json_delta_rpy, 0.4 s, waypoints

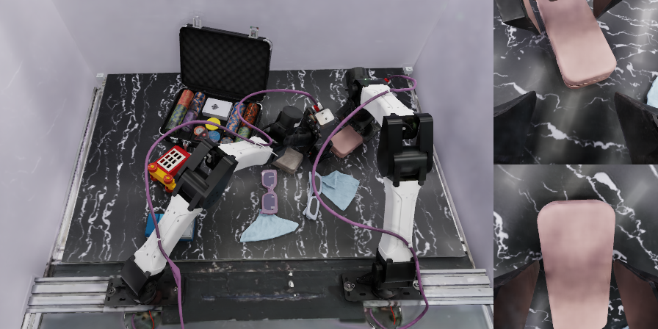R 481 -319 31, 25 -36 -90, -80 -60 2, 86. L 429 -204 45, 29 -89 -36, -95 -32 2, 87. Camera -180 29 965, 50 1 -86, -2 -100 -2

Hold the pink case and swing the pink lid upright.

{"right": {"position": {"x": 0.9, "y": -1.8, "z": 5.2}, "rotation": {"roll": 1.5, "pitch": 0.8, "yaw": 1.1}, "grip": 1.00}, "left": {"position": {"x": -2.9, "y": -9.1, "z": 10.4}, "rotation": {"roll": -1.1, "pitch": -1.0, "yaw": -2.1}}}
